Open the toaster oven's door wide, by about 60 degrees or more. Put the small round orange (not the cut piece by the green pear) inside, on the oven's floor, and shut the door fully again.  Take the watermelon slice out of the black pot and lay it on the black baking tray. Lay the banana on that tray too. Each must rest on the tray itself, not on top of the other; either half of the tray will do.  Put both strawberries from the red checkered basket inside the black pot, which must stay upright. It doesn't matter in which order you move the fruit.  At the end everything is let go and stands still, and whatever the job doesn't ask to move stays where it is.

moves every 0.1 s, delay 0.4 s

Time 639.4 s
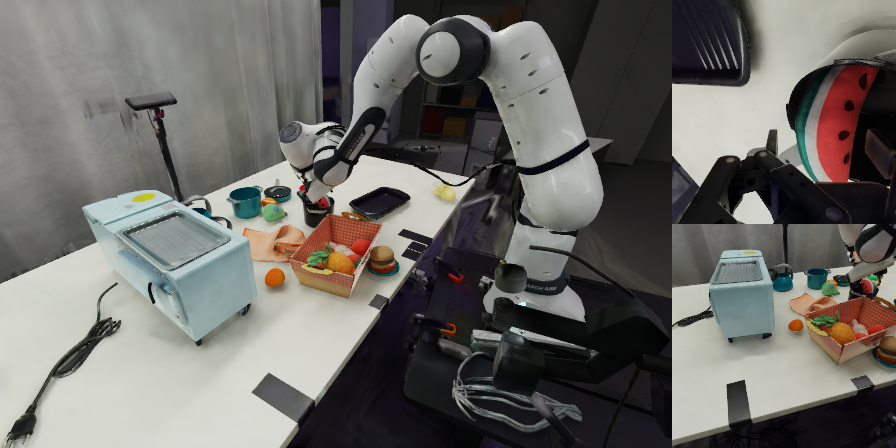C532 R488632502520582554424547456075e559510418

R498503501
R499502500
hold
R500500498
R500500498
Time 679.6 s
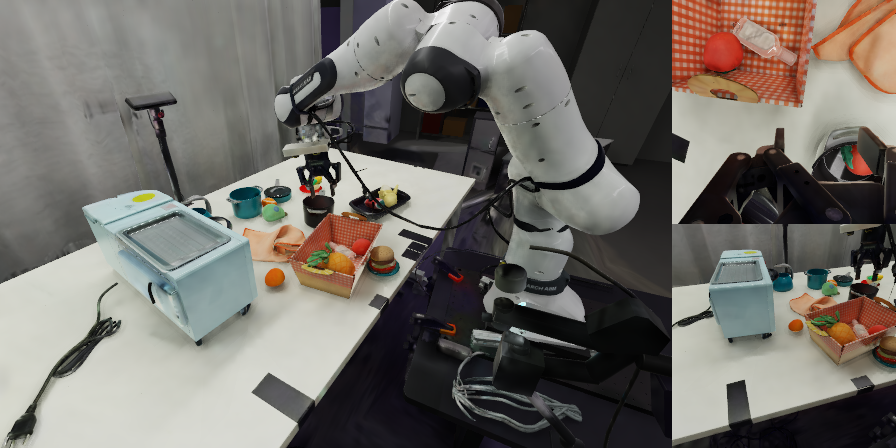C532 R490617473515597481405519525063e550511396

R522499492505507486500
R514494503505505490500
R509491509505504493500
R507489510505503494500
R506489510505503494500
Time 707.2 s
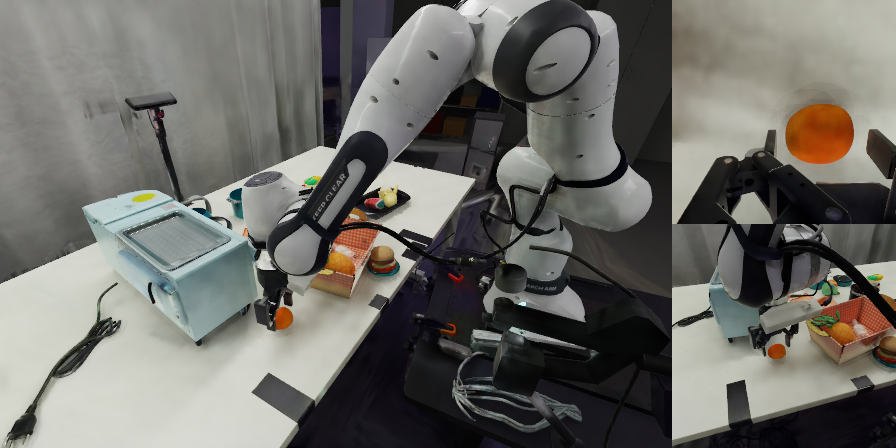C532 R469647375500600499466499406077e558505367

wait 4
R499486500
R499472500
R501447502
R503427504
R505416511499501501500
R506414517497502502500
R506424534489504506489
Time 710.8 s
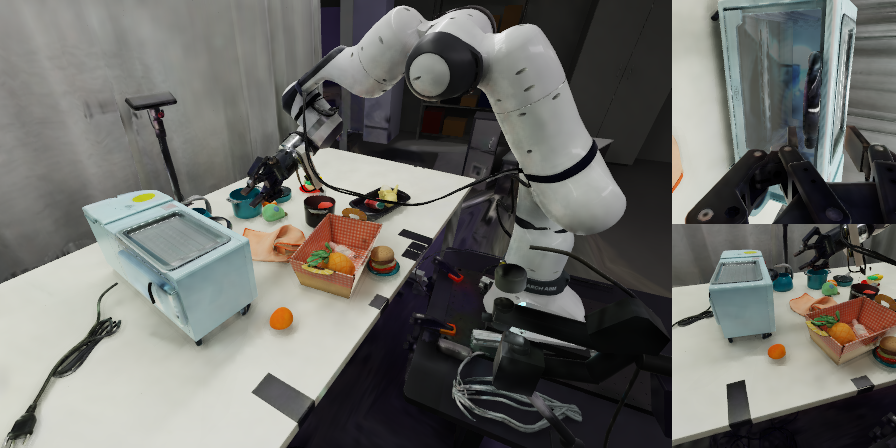C532 R442599432443540428475409468045e553511406

R501498499
R501498499
R502498499
R502498499
R502498499
R495502492499499499500
R489505485499498500500
R480511475
R473518468501497500500
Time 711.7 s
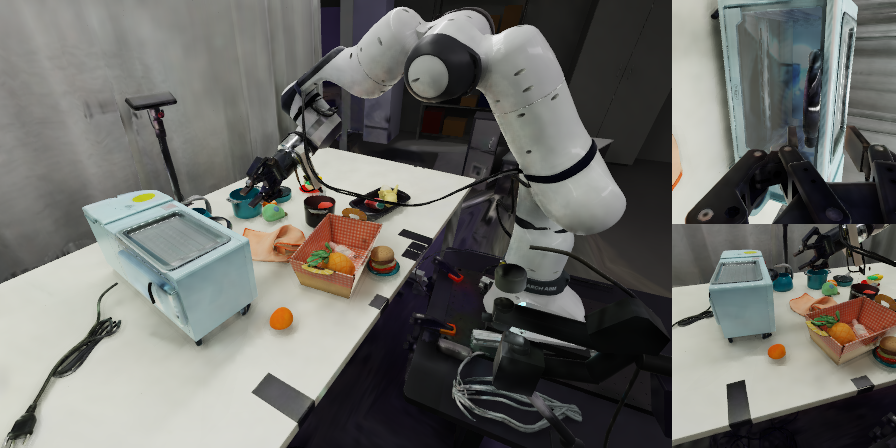C532 R441598432443540428475409468045e552511406

R471523469
R471526474503500498500
R474525481503501498500
R477522487503501499500
R483517495503501499500
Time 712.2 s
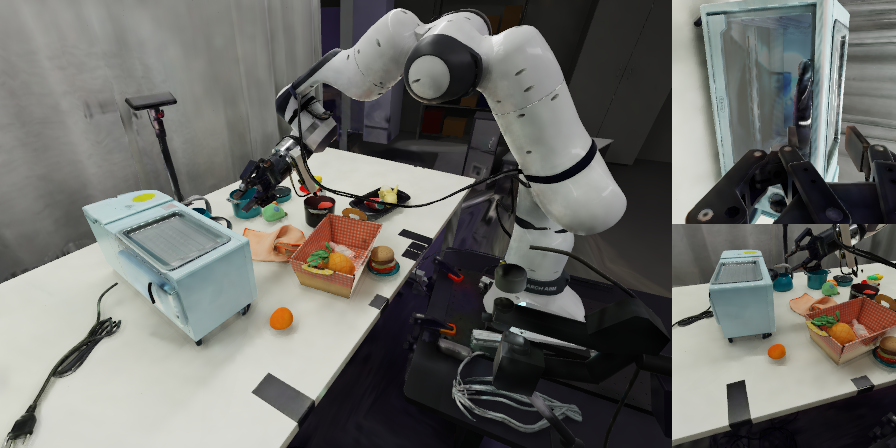C532 R438599424445537425477407470045e551512405

R487514501504502499500
R490512505504502499500
R492510505503502499500
R492510504503502499500
R493510504503502499500
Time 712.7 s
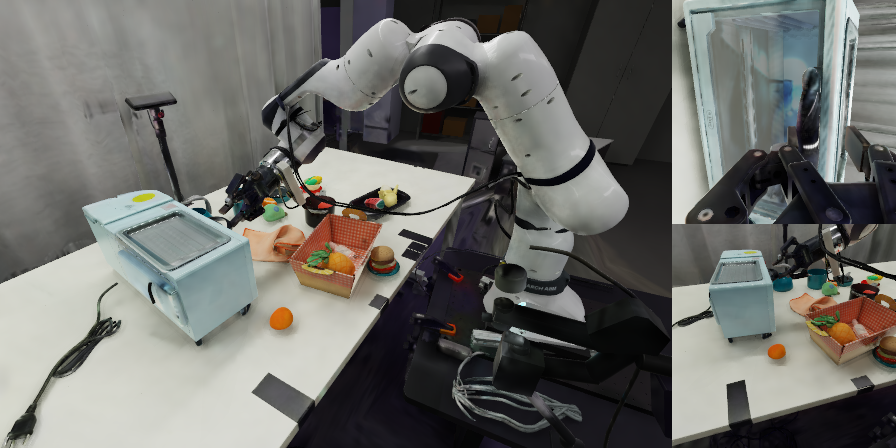C532 R432603415447538424477407470045e548515402

R493509503
R495507501
R497504500
R499502500
hold
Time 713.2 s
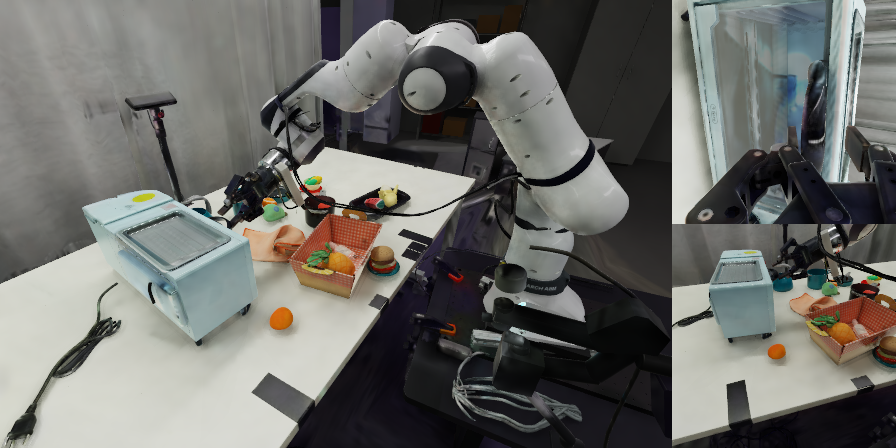C532 R430605416446539426476408469045e547516402

hold
R501498501
R501498501
R501499501
R501499501
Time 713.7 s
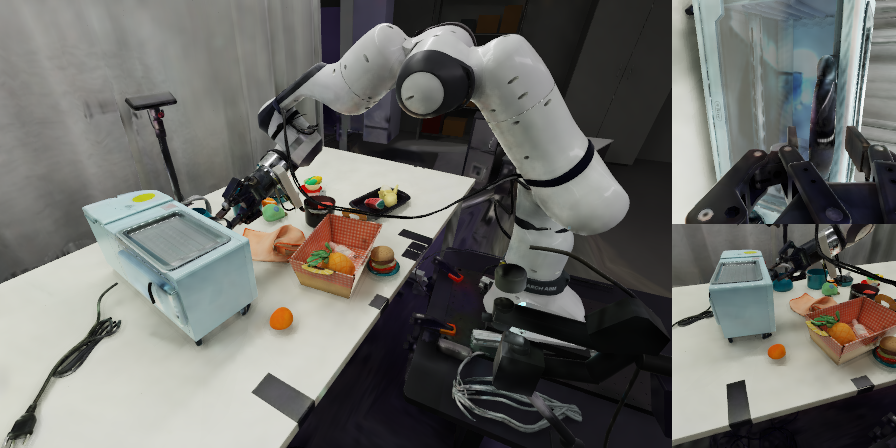C532 R429606416445540427475409468045e546517402

R501499501
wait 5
R501499499500499500460
R501499499500499500460
R501499499500499500460
R501499499500499500467
R501499499500499500477
R501499499500499500478
R501499499500499500478
R501499499500499500478
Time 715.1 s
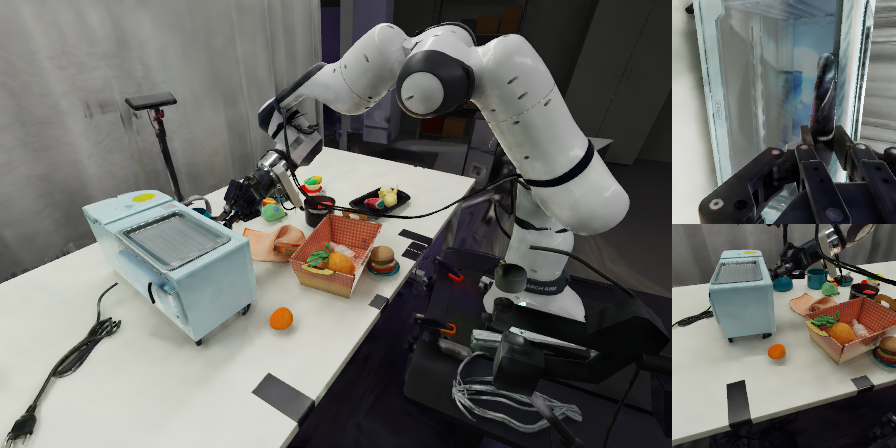C532 R429606416445541427475409468023e546517402

R501499499
R501499499
R501499499
R501499499
R507502507
R514506516
R522514527
R530521537
R531525538504499498540
R528526533508500496540
R522530518514500492540
R517532500517500489540
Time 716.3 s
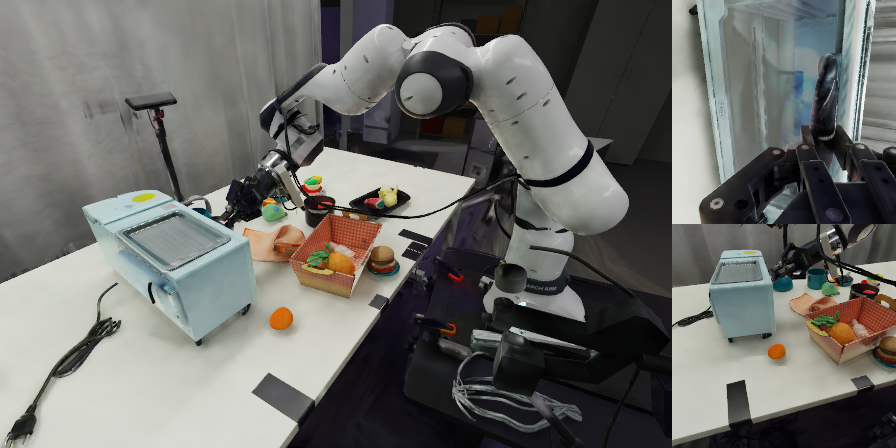C532 R431607418446540426475408469023e546517403

R518538487520500487540
R523541480522501485539
R530541478521501485531
R536539480521502485522
R534538487518502488513
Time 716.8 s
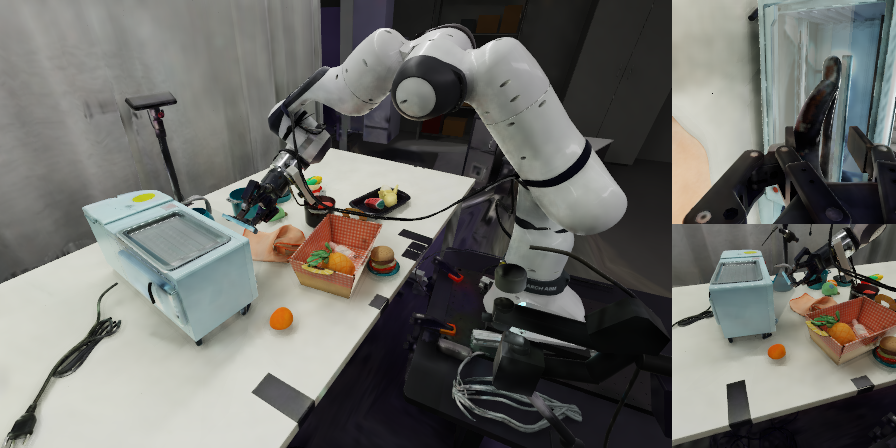C532 R438616428450551430469414459053e546518404

R531538493515502490505
R524533499511502493500
R517530503509502495500
R511527505506502497500
R507528505505502498500
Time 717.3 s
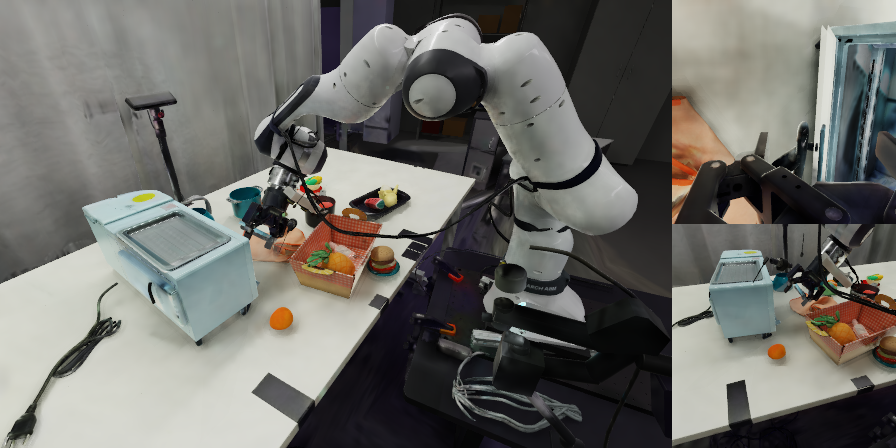C532 R446632421462575446456434439088e546515393

R504522504504501499500
R502516503504501500500
R500511503503501501500
R499508504503501501500
R499508504503501501500
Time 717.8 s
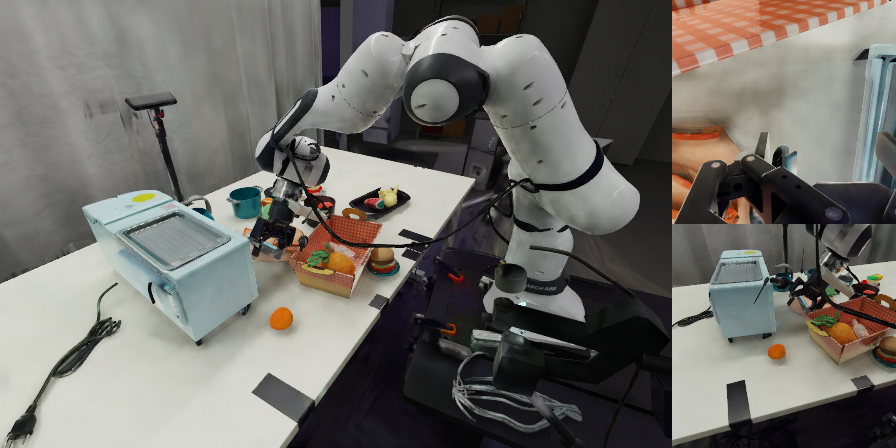C532 R451641420467580451452440436088e545516390

R499508504503501501500
R499507502
R500506501
R500504501
hold
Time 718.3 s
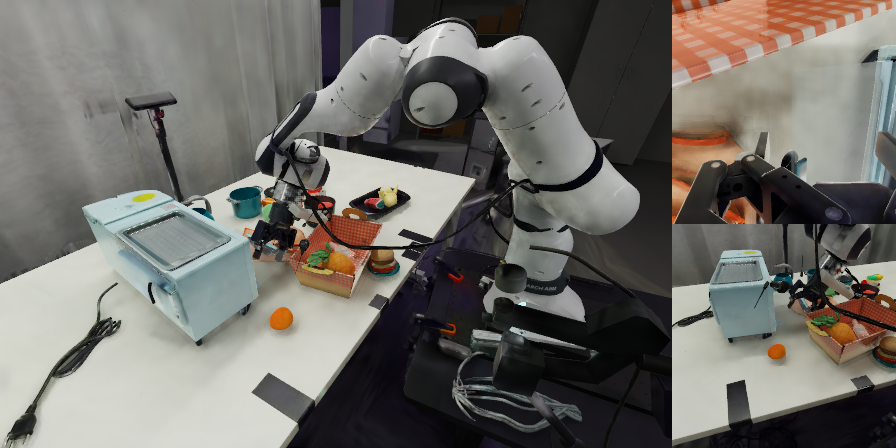C532 R451642420467581452451442435088e544517390

hold
hold
R501498500
R501498500
R501498500
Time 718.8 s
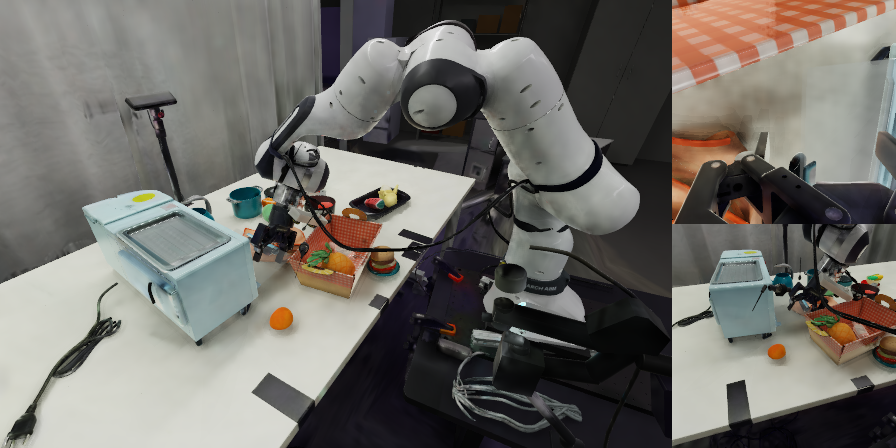C532 R451645421467582454451443434088e544518389

R501498499
R501498499
R501498499
R501498499
R501498499
R501498499
R501498499
R501498499
R501498499
R501498499
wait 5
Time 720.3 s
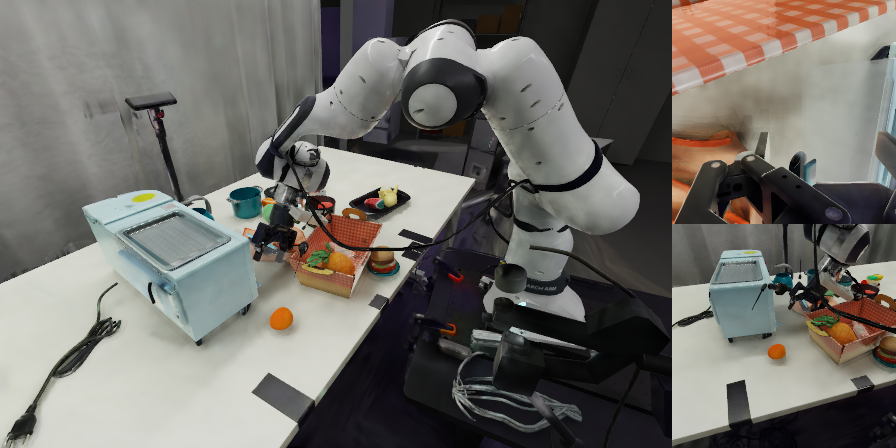C532 R451644421466582454451442434088e544517389

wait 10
R504491506
R508480511
R514468518
R520458523
R523451523
R524448521
R523453508499503497500
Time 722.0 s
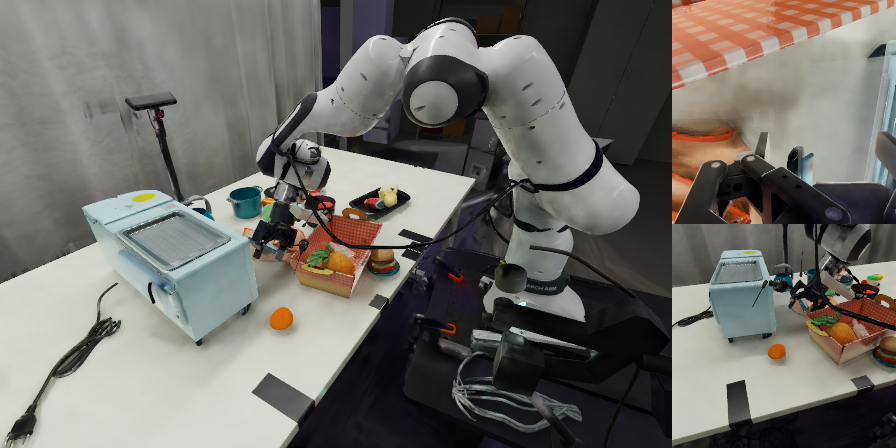C532 R451642423465582454451442434088e545516390

R521459497499505495500
R523464475500510492495
R526466460502515489495
R530462444505521486491
R535456433506525484495
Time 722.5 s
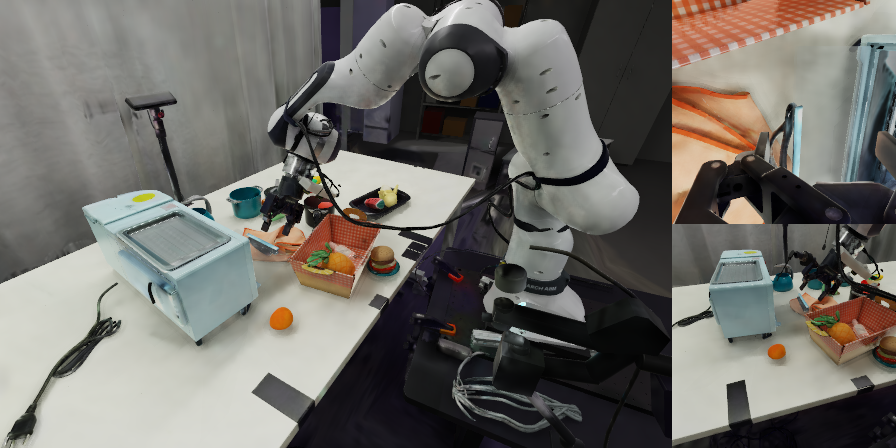C532 R457626432464581455453442434088e554507392

R533460432505528484493
R527469445503524489500
R523478453503525489500
R519487469502522491500
R513495468504526489500
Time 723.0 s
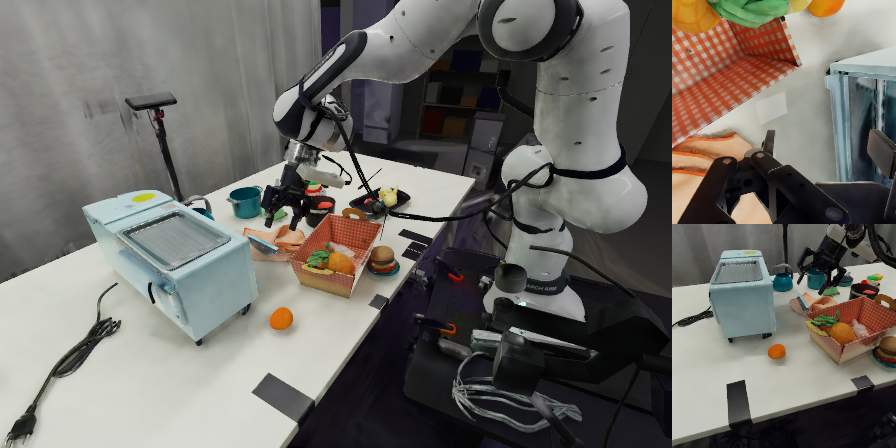C532 R464613416469589466433454442077e570494387

R507498474504522491500
R503502467505525489500
R500503474505521491500
R497509467506526488500
R495515461507532485500
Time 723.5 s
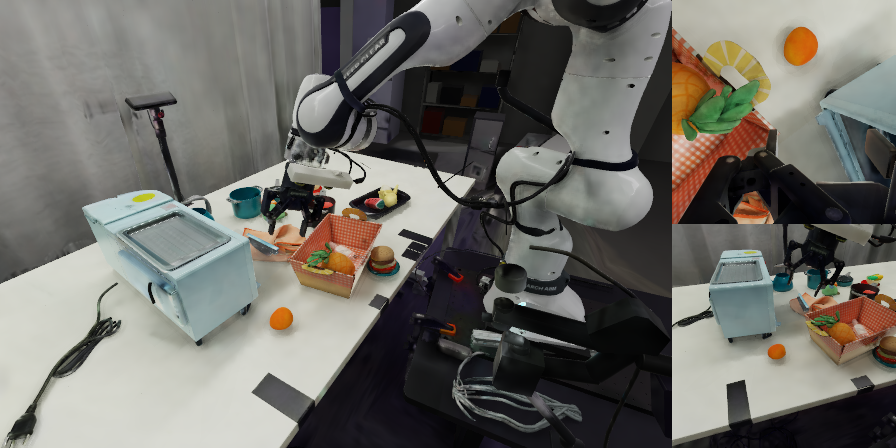C532 R471607400474594476416466458075e587487389

R493526459509535482500
R489536460510534481500
R485540474510528484500
R483541486509522487500
R485529497507515491500
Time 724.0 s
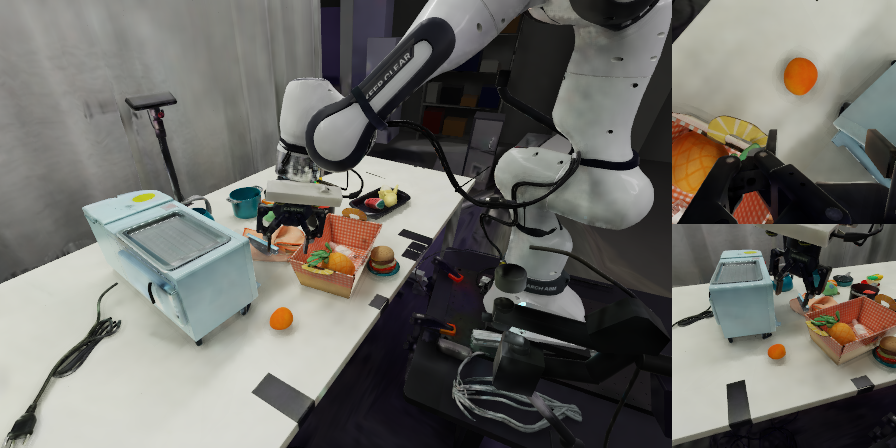C532 R474609384484598487403482486075e587487385

R487516501505511494500
R489505502503507496500
R491499500501506497500
R493498500500505498500
R494499500500505498500
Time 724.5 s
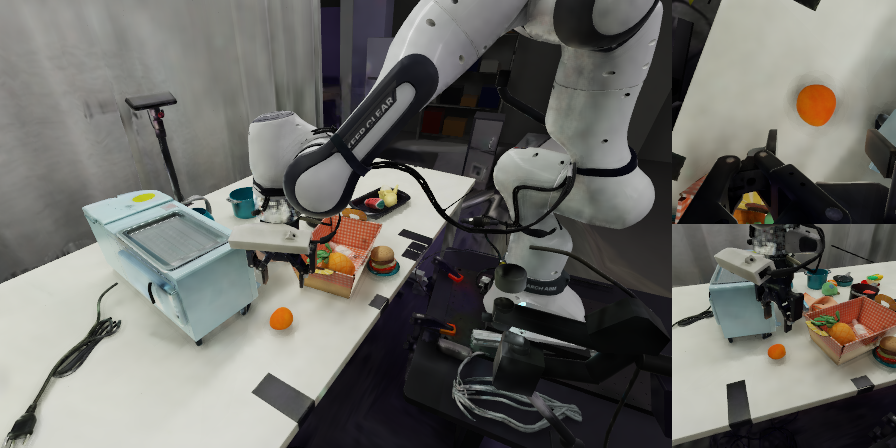C532 R473620374497600497401497510075e576492374

R495501502501504498500
R496502502501502499500
R497502501
R499502500
hold
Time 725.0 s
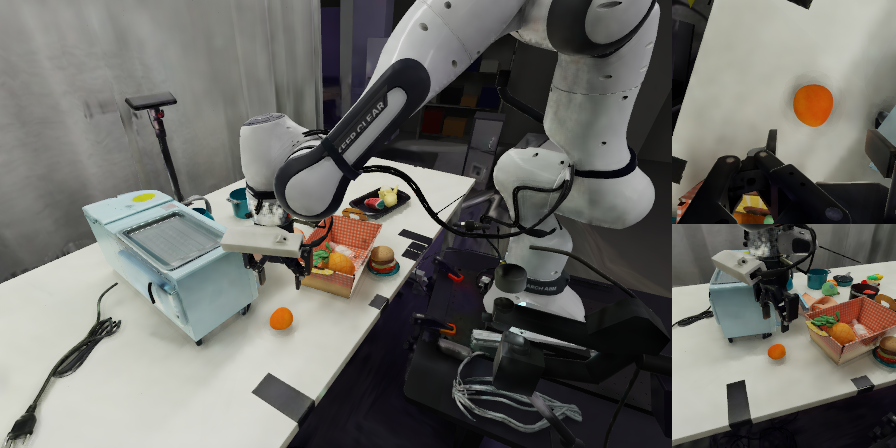C532 R471621374499600499401499515075e573494372

hold
R501499499
R501498499
hold
hold
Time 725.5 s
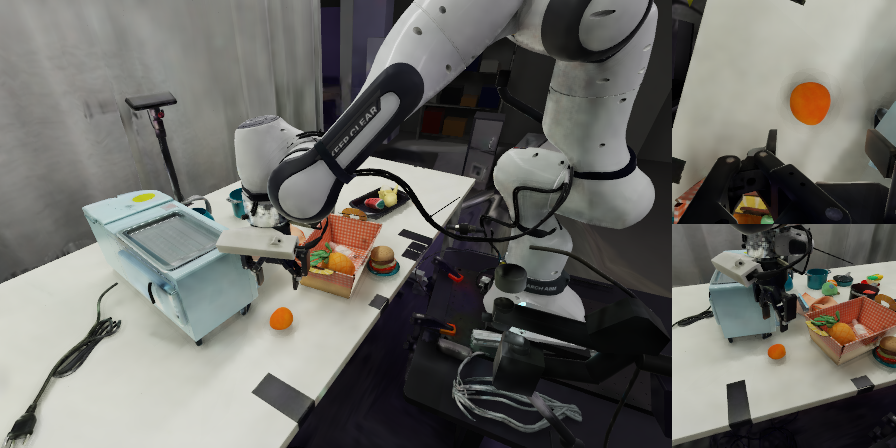C532 R470622374500600500401500517075e572495370

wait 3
R501511499
R500523499
R499544499
R497563499
R496570502
R495569505503498501500
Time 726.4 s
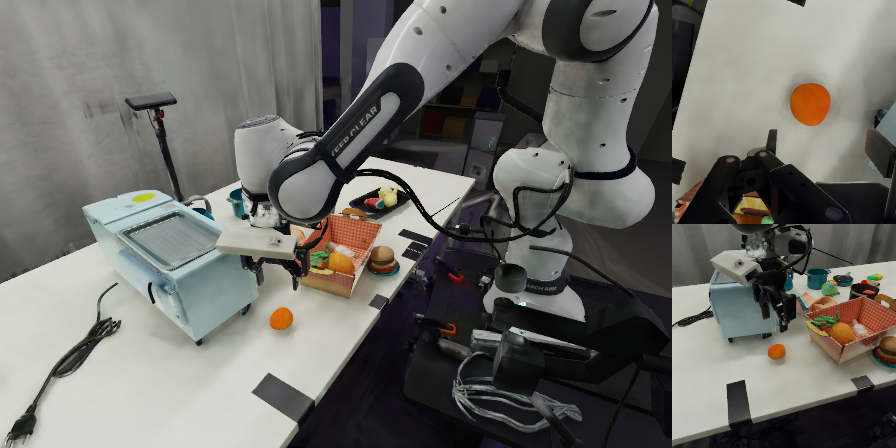C532 R470622374500600500401500517075e572495370

R494557506502498501500
R493544505501498502500
R490527504500497503500
R490515504500497503500
R491508503500497503500
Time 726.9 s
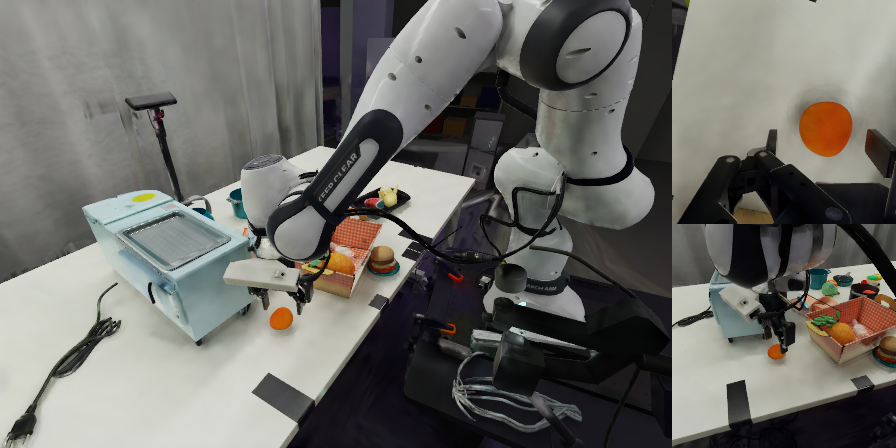C532 R472641372502600499402502519075e564502364

R492505503500497502500
R493505502500497502500
R494506503500497502500
R495506503
R497506503
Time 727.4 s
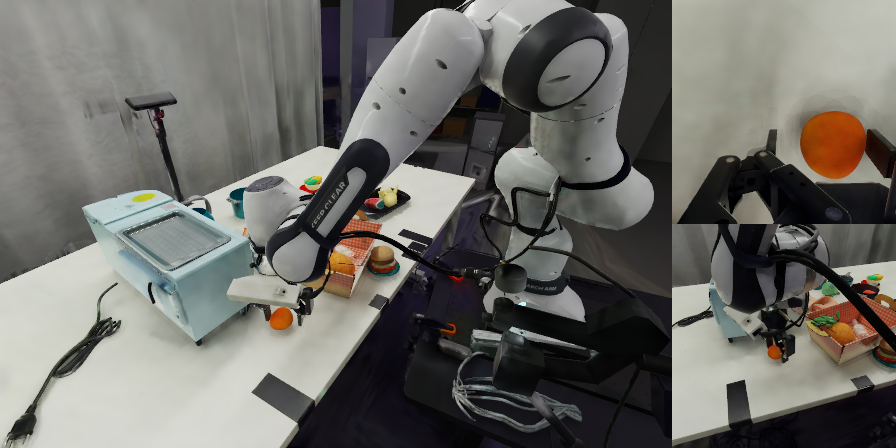C532 R471648373502600500402502519075e559507362

R498504501
R499502500
hold
hold
hold
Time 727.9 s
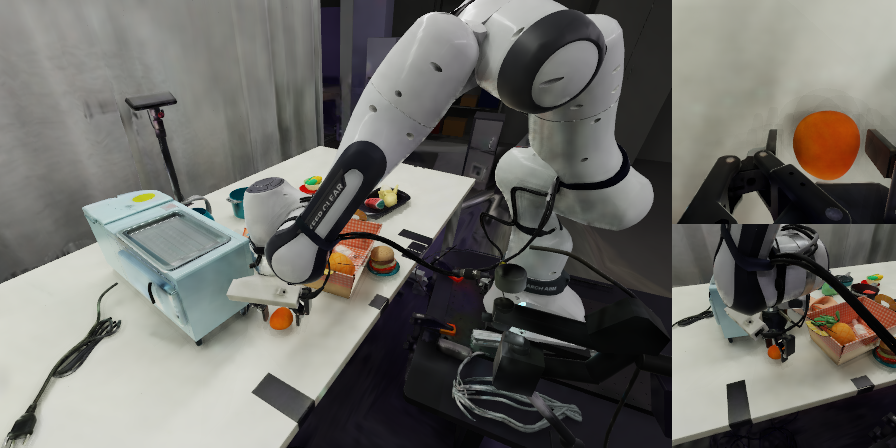C532 R470649374500600500401500517075e558507363

hold
hold
R501499500500500500460
R501499500500500500460
R501499500500500500460
R501499500500500500460
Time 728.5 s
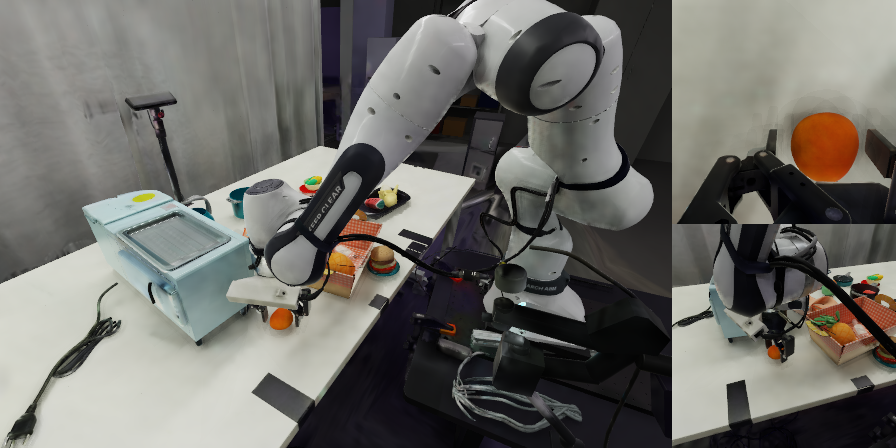C532 R469650374500600500401500517075e557508362

R501499500500500500460
R501499500500500500460
R501499500500500500460
R501499500500500500460
R501499500500500500460
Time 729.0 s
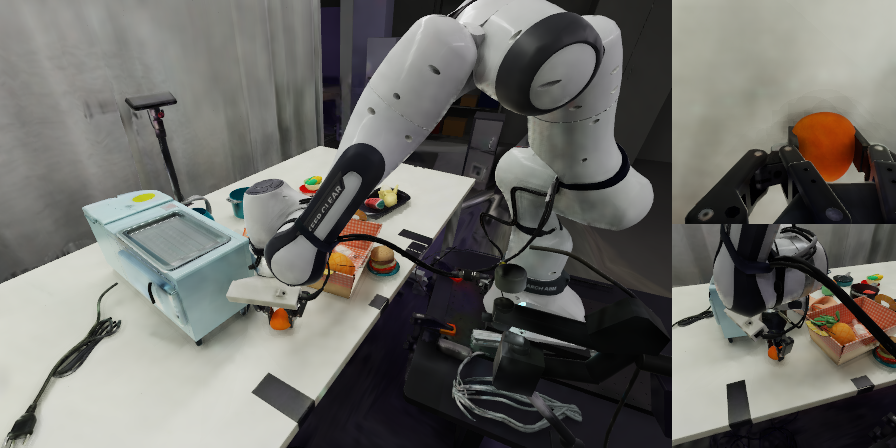C532 R469650374500600500401500517044e557508362

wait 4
R502485500
R502471500
R503446501
R508425502
R513411503499501497490
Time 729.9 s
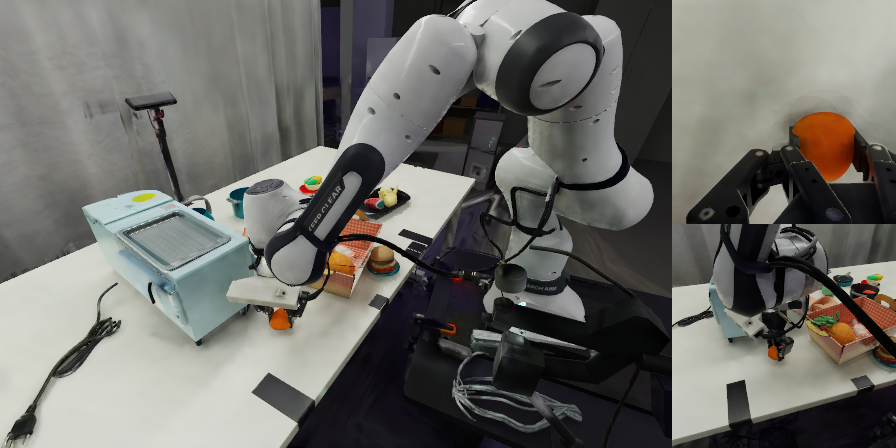C532 R469650374500600500401500517043e558507363

R516405503499502497490
R519418513497504498490
R521433522496505499490
R522456542492507500490
R523472558489509502490
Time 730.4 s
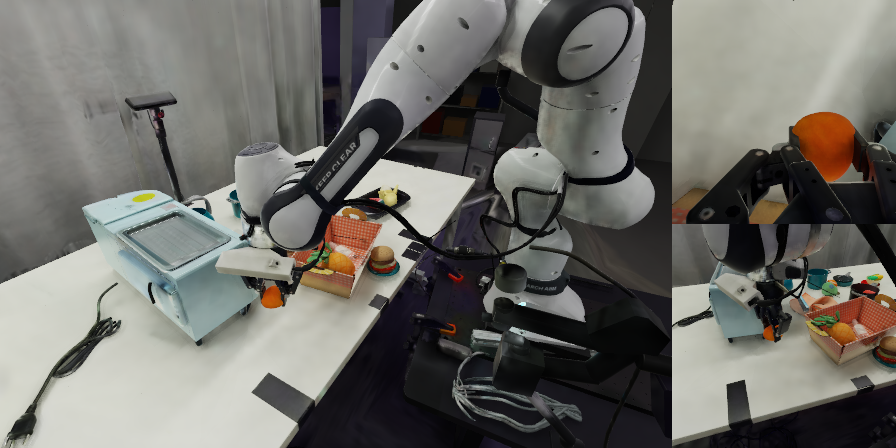C532 R466629374497600500401497515043e567499367

R513485570482511505490
R501491574475513508490
R481495569469515511490
R465499563467516513490
R444506554466517514490
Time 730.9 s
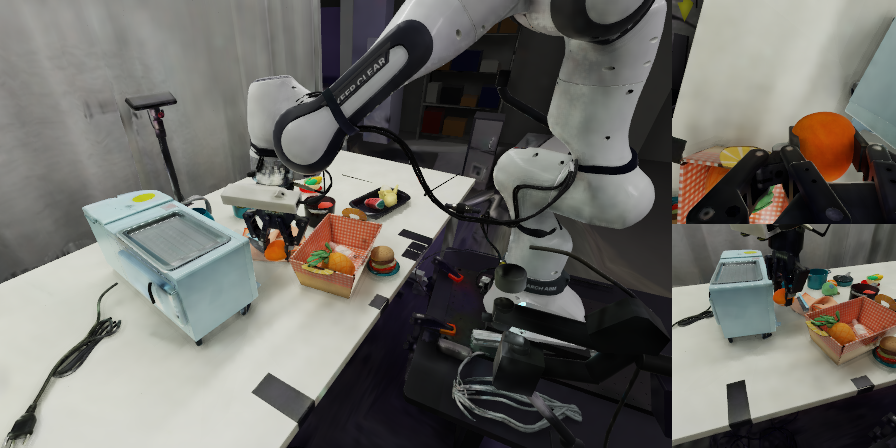C532 R469608384494600493402496521043e579490379

R428514549467516513490
R418526537471513510490
R413536527475510508490
R425538515482506504490
R438535506487503502490
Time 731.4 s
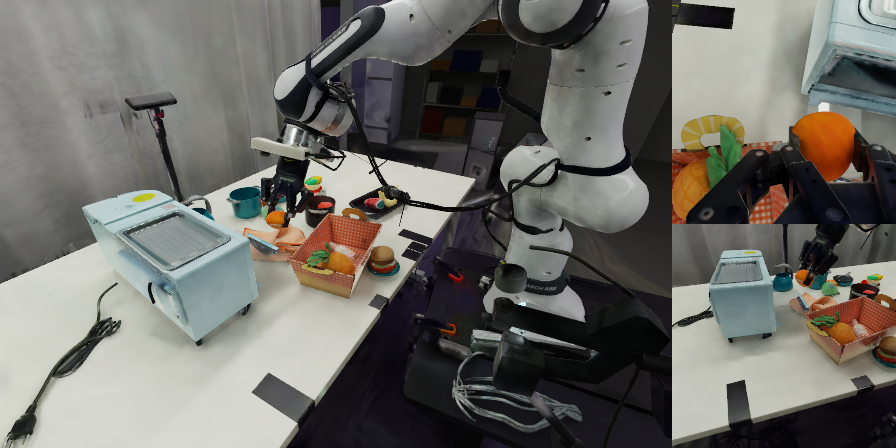C532 R462603412468583453412493547043e573493388

R460525501492500500490
R476513499495499499490
R488505499496499498490
R494501499496499498490
R497501499496499497490
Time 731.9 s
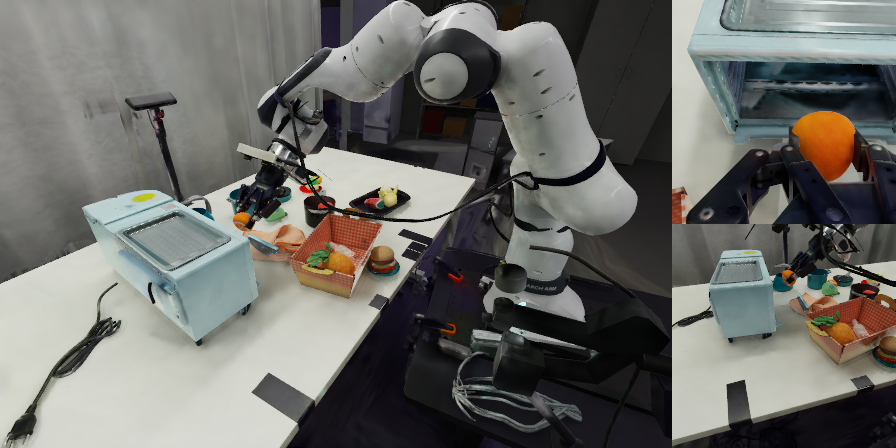C532 R437612421451563439420497560043e551510395

R498503499496500497490
R499505499497500496490
R499506499498500497490
R499505499
R500503499
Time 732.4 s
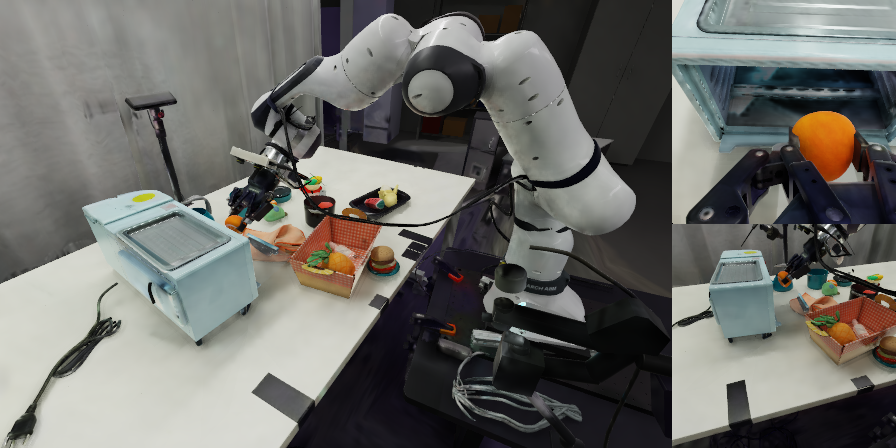C532 R433613421451561438420496560043e547514396

hold
hold
R502498500
R502499500
R503499500
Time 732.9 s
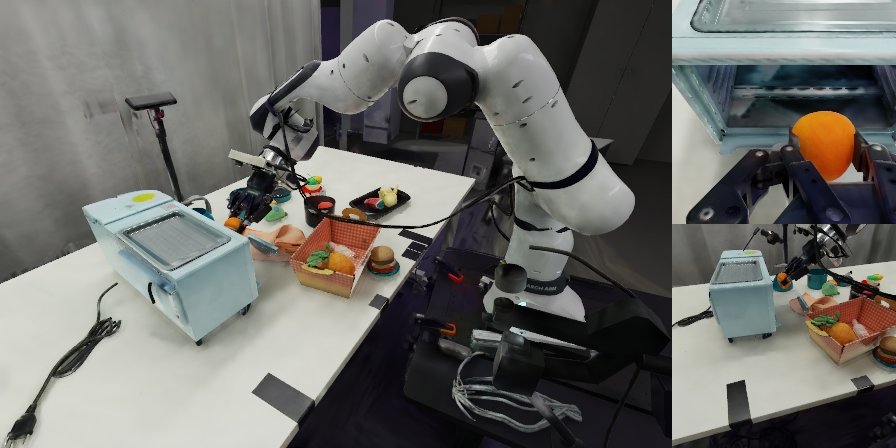C532 R432614421452561436420500560043e546516397

R503499500
R496507491
R488515482
R476529466
R464543456
R458548455502502500490
R458549459503503500490
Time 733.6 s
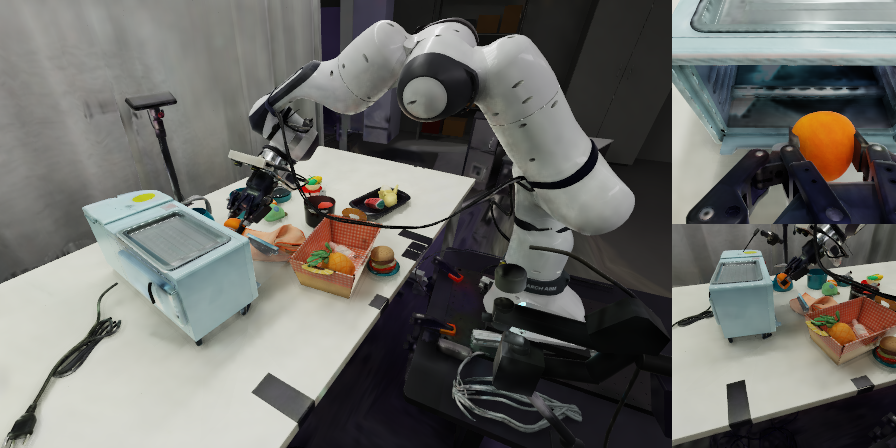C532 R432615420453561436420501559043e545517397

R465541471503504501490
R471532482502504501490
R479519494502504502490
R484510502501504502490
R488505504501504502490
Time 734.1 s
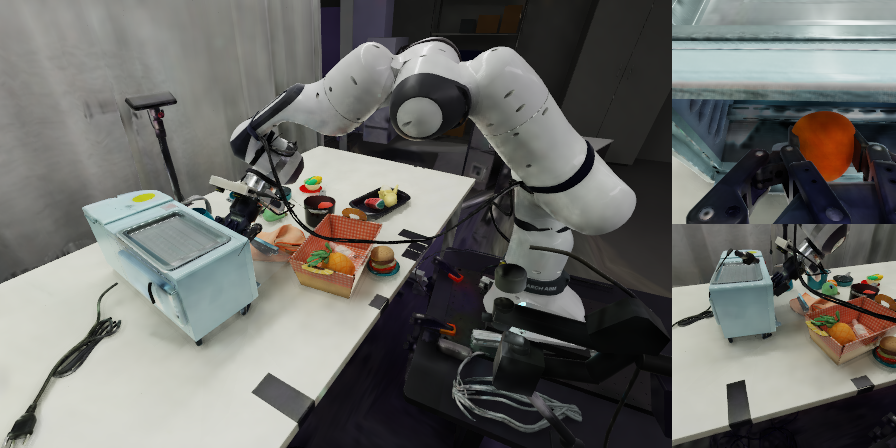C532 R424627403456561434418502557043e540524393

R489503505501504502490
R491504504501504502522
R491504504501504502522
R494505503501503501522
R496505501501502501515
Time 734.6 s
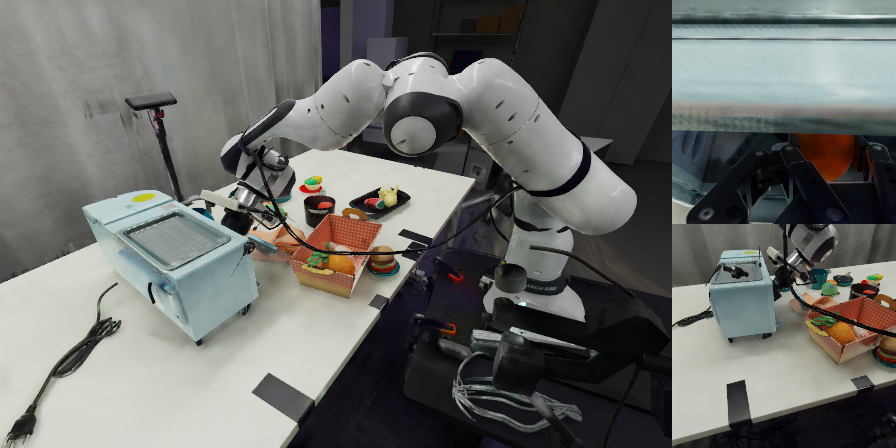C532 R420633399456561434418502557043e537529391

R498503499501501501506
R499501498
hold
hold
hold
